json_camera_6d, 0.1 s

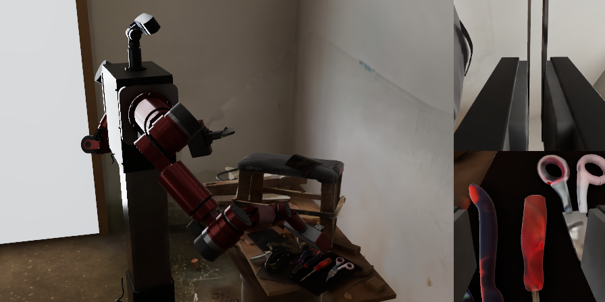R 318 329 1680, 51 54 68, 63 31 -71, 45. L -31 -68 2042, 91 -15 -38, -28 -91 -30, 5. Camera 997, 0 -94 -34
{"right": {"position": [0.318, 0.329, 1.680], "rotation": [0.590, -0.787, 0.181, 0.628, 0.307, -0.715], "gripper": 0.045}, "left": {"position": [-0.031, -0.068, 2.042], "rotation": [0.301, -0.383, 0.873, -0.279, -0.911, -0.303], "gripper": 0.005}}

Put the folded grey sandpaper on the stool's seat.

{"right": {"position": [0.318, 0.329, 1.680], "rotation": [0.590, -0.787, 0.181, 0.629, 0.307, -0.714], "gripper": 0.046}, "left": {"position": [-0.023, -0.065, 2.039], "rotation": [0.311, -0.378, 0.872, -0.255, -0.917, -0.307], "gripper": 0.000}}
